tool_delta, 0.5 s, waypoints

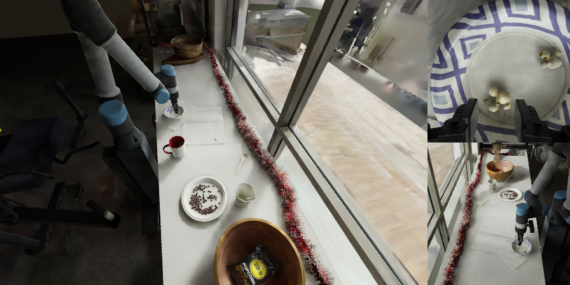R -256 773 924, -1 100 0, -28 0 96, 29. Camera 836, 0 77 64, 100 0 0

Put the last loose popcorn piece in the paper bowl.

R375386490494497556501
